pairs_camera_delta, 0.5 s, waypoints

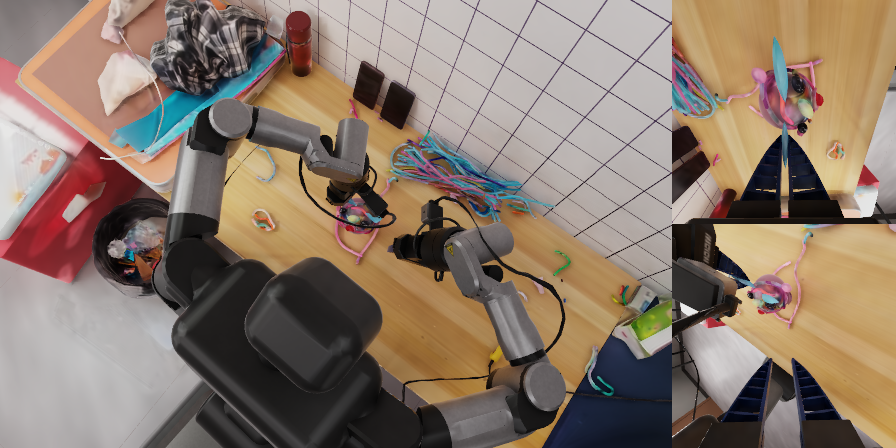R 139 69 1282, -42 6 91, 88 29 39, 27. L 29 -68 1403, 0 30 96, -66 72 -22, 6. Camera 1473, 1 -29 -96

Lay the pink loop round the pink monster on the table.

R: position x=+0 y=+0 z=+0 rotation rx=+0.0 ry=+0.0 rz=-0.1 grip=+1 | L: position x=+0 y=+4 z=+13 rotation rx=+0.1 ry=-0.4 rz=-0.1 grip=-6
